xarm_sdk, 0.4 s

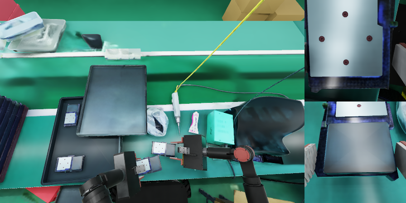R 457 -104 71, 11 70 -70, 99 -15 0, 65. L 387 62 117, 6 -34 -94, -98 -19 1, 65. Camera 424 23 763, 40 -4 -91, -4 -100 3
right.set_servo_cartesian([457.0, -104.1, 71.2, 179.9, -45.4, 81.5])
right.set_gripper_position(784)
left.set_servo_cartesian([386.8, 61.8, 117.4, 179.7, -20.2, -79.1])
left.set_gripper_position(785)

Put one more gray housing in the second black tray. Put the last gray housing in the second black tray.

right.set_servo_cartesian([421.6, -21.1, 134.4, 179.1, -45.5, 76.2])
right.set_gripper_position(284)
left.set_servo_cartesian([413.3, 160.6, 174.1, 179.6, -20.3, -56.0])
left.set_gripper_position(290)
